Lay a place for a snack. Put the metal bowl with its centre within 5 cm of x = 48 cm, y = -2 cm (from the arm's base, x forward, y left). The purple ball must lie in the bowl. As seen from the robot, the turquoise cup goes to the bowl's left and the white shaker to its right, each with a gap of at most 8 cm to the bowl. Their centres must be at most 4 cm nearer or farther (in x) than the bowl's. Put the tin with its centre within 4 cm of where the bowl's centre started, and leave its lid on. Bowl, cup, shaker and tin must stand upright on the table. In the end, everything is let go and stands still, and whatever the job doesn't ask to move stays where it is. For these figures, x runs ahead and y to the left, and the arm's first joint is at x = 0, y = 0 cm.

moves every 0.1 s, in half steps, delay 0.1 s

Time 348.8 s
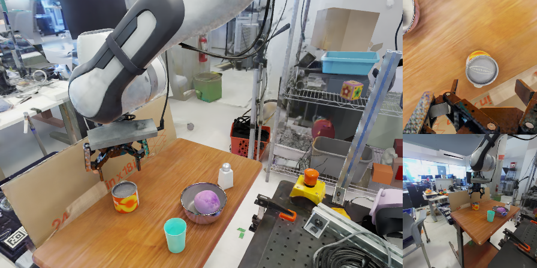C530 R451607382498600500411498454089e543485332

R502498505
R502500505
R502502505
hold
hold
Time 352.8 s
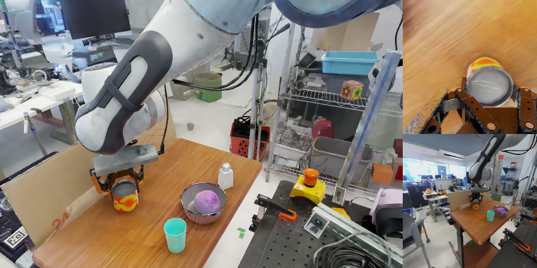C530 R450624383500600500411500454065e537494334

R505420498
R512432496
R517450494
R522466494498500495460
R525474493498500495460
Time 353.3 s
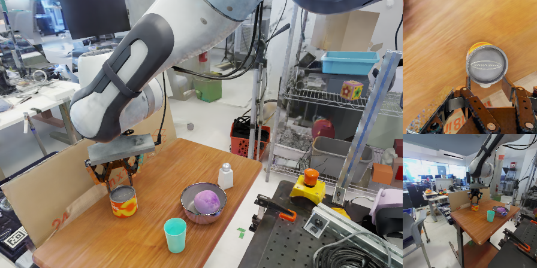C530 R448617384497600501411498454050e539491333

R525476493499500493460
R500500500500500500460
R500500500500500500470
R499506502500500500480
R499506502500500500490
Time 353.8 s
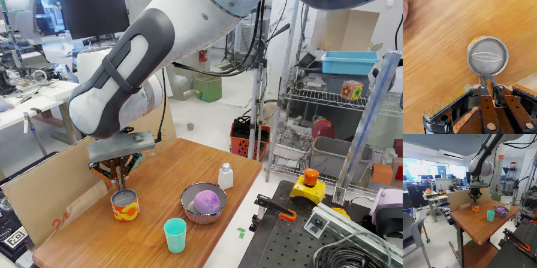C530 R449616383498600500411499454005e540490333

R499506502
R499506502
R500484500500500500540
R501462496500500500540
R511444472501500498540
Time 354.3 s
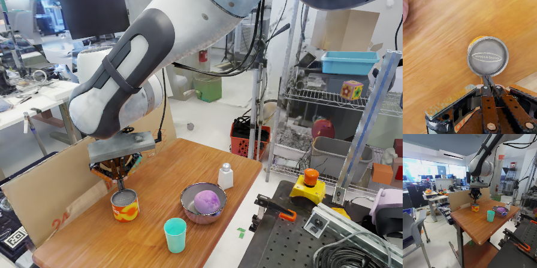C530 R449616383498600500411499454004e540490333

R523432449501500498540
R528448442501500496540
R531470445501502496540
R527488466503504497540
R521498485503504497536
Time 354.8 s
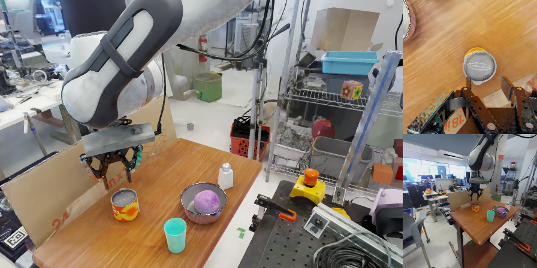C530 R451608376499600498412498453057e543484330

R513498499505506498527
R507496505506506500517
R504494506506506500508
R502492505506506500500
R502494505506504500500
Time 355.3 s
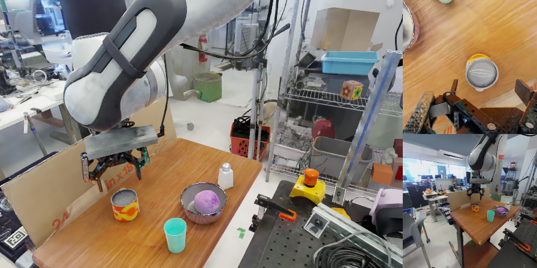C530 R453608374500600498412499453089e544483329

R501496503
hold
hold
hold
hold
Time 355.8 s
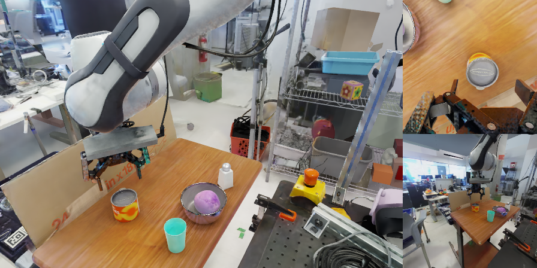C530 R453608374500600500411500455089e545482328

hold
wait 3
R495516502
R491534505
R491564505
R491592505
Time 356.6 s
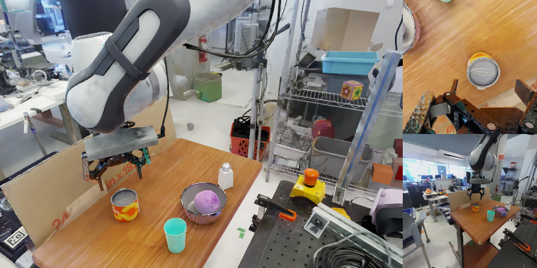C530 R453609375500600501411500455089e544482328

R492598503
R491592501
R489572500
R487552499
R486534498
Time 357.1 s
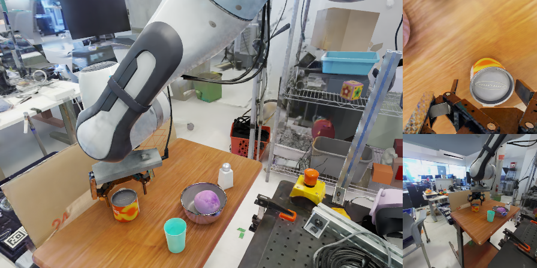C530 R455622375501600502411502455089e540488329

R484526498
R484520498
R484518498
R484516498
R484516498
R484514498
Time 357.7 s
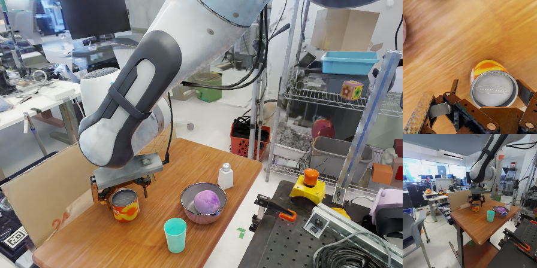C530 R455625375501600502411502454089e539489329

R485512500
R488506502
R493502501
hold
R501496498
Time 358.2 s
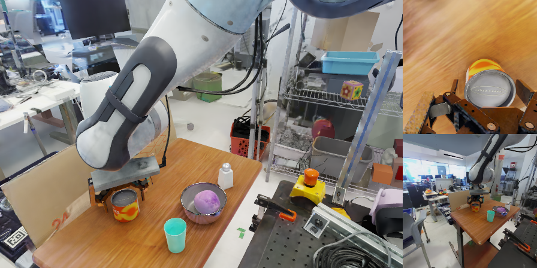C530 R452627375500600501410500455089e538492331

R503496497
R505498498
R505498498
R505498498
R505498498
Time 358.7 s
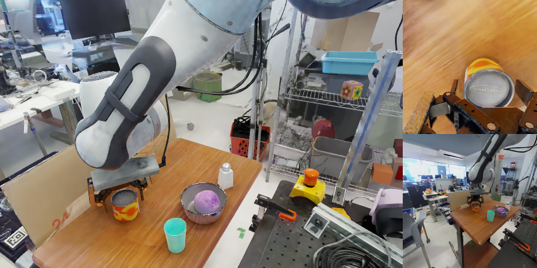C530 R452626375499600501411500455089e537492331

R505498498
R505498498
R510498496
R516498493
R516498493
R516496493
R513494494500500500460
R510494496500500500460
R510492496500500500460
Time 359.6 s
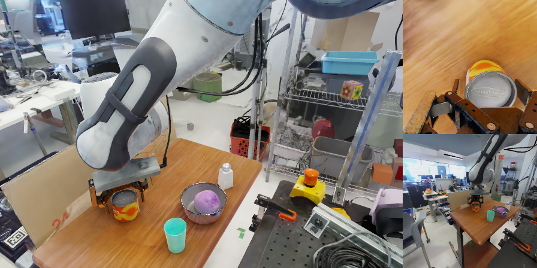C530 R453627375500600500411500455080e538492331

R510492496500500500460
R509492495500500500460
R508494497500500500460
R503494497499500502460
R500496500
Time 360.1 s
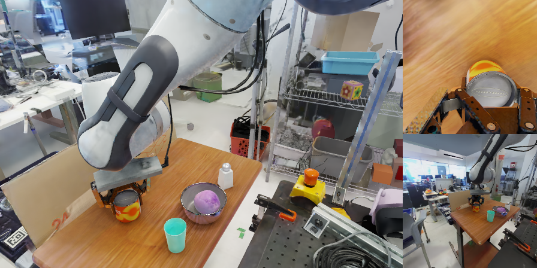C530 R454627374501600500411500455065e538491330

hold
hold
R497502503
R497486503
R497472501
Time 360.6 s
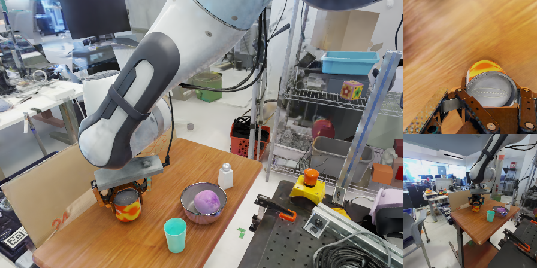C530 R454626374500600500411500454065e539490330

R497442501
R500420500
R505432498
R512454498
R514480497
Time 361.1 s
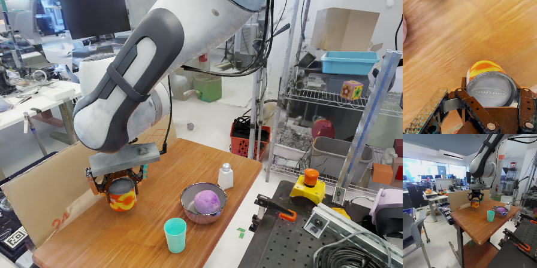C530 R452616374497600500411497455065e542486329

R515498500500500494490
R513506501500500494490
R510504502500500494490
R506502502
R502500505
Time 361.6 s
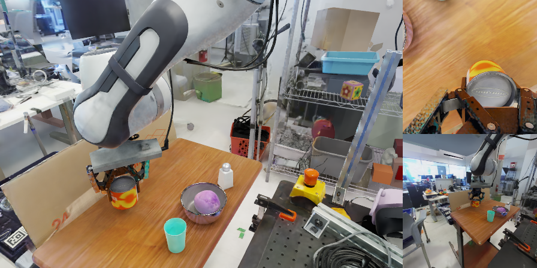C530 R454615373498600499411498455065e543484329

R500498506
R497498507
R496498505
R494498504
R495500502
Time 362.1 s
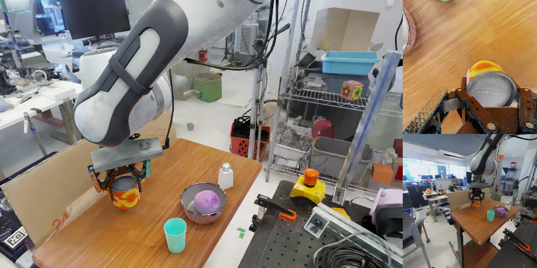C530 R455615374500600499411499455065e543484329

R496502500
R497504501
R497504501
R499504502
R499504502
R507504514500498500490
R517504526500492500490
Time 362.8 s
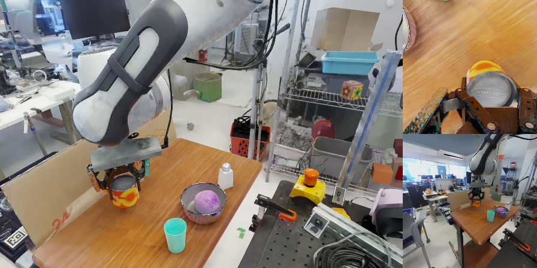C530 R454614374500600500411500454065e543484329

R541504558500478500490
R563504584500466500490
R583508605497454501490
R595514612497446501490
R580528586497452503490
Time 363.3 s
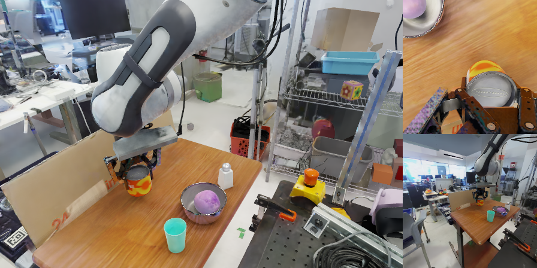C530 R461615385501600501417502445065e544484333

R555542557498460506490
R524548520497474507490
R503552497499482508490
R494544489499488508490
R491534490500490506490
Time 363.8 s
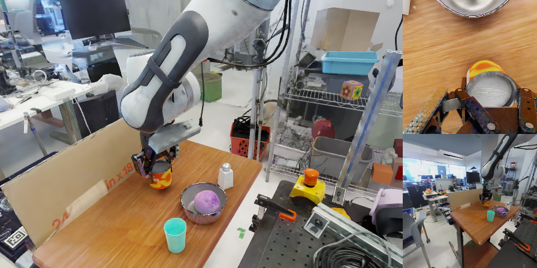C530 R472622398503600500429502429065e547486340

R494524493500492506490
R494516498500494506490
R494508500499494508490
R493506501501494509490
R494504498501494509524
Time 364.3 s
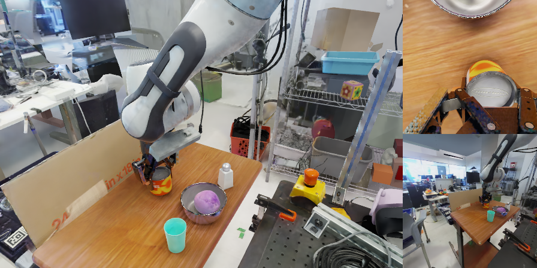C530 R472626397503600500430502429065e545488341

R500506496499494508524
R500506494500494506524
R500506494500494506516
R500504494500494506506
R500504494500494506500
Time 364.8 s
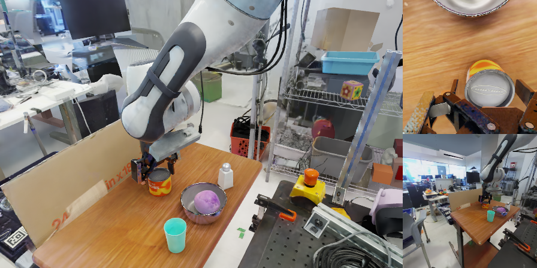C530 R472626397503600500430502429089e545488341

R500506494500494506500
R502504494500496506500
R503502497
R503498499
R503494499
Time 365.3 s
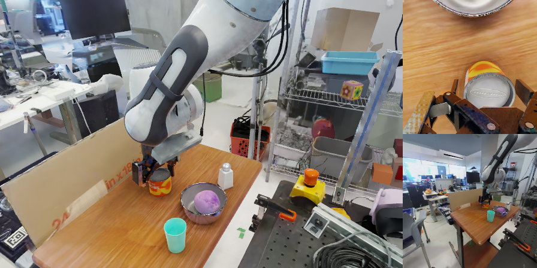C530 R472627397500600501432501427088e546488341

R501492498
R500492496
R500492496
R501494496
R501496498
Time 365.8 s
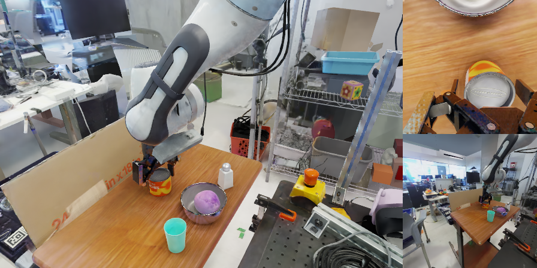C530 R472627397499600501432500427088e546488342

R501500498
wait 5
R500480500
R500460500
R507414492
R519374486
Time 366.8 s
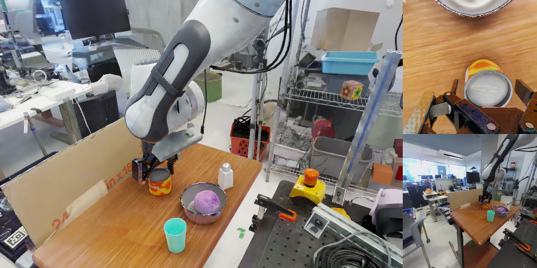C530 R472624397499600501432500427088e548485341

R541344467
R561330451
R578340441
R586356436
R577392447
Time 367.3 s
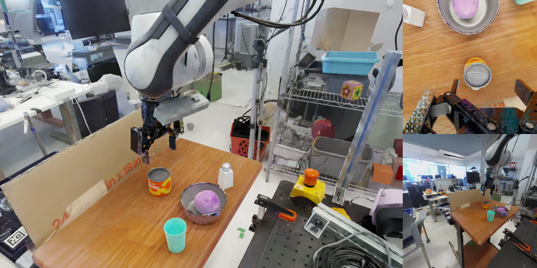C530 R476598391497600499432497427088e560472333

R565424462502500494500
R547460480505502493500
R530484495505502493500
R518498503505502493500
R512502507505502493500
